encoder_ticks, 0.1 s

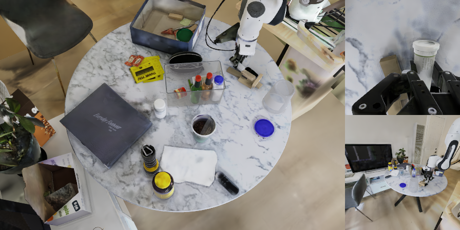R joints -27 31 12 -143 -50 173 -54, 410 -35 19, -1 0 -100, -100 5 1, 27. Camera 1200 360 1094, -30 -33 -89, -74 67 0
1739,2398,2190,418,1476,4015,1430,27

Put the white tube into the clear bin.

1605,2299,2337,363,1571,3953,1342,0
